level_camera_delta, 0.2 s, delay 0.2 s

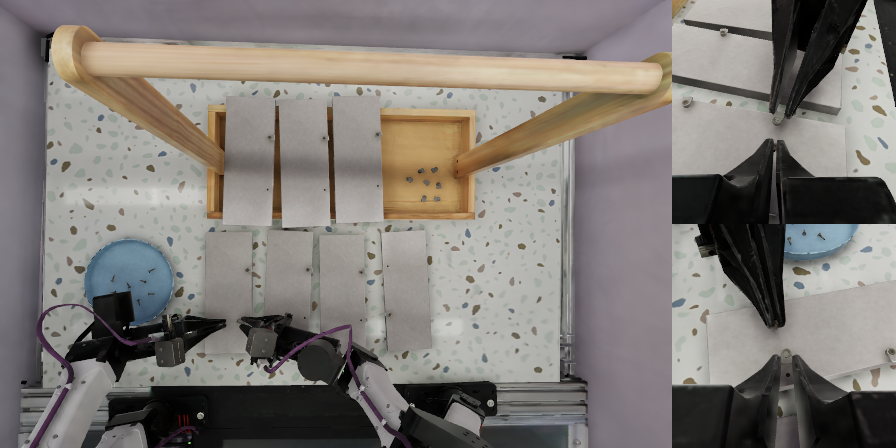R -134 845 -193, -95 22 22, 22 0 97, 9. L -185 843 -192, 97 18 15, 17 -8 -98, 4. Camera 900, 5 100 1, 100 -5 0

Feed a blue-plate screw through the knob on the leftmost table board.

R511518499498500496495 L513501503498513500496
